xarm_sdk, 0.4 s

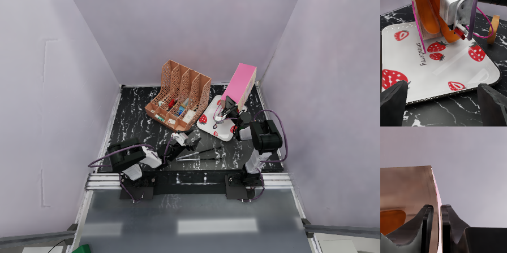R 434 -209 214, 81 58 13, -29 18 94, 5. L 209 -14 178, 66 -72 21, -74 -67 -1, 61. Camera -196 10 951, 51 0 -86, 0 -100 -1
right.set_servo_cartesian([434.2, -209.4, 214.2, 81.9, 18.1, 122.9])
right.set_gripper_position(49)
left.set_servo_cartesian([209.1, -14.4, 177.8, -1.7, -78.1, 134.0])
left.set_gripper_position(575)

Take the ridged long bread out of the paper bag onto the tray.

right.set_servo_cartesian([443.4, -215.4, 219.7, 81.8, 18.3, 122.7])
right.set_gripper_position(0)
left.set_servo_cartesian([243.5, -36.8, 124.4, 26.4, -88.8, 112.2])
left.set_gripper_position(584)
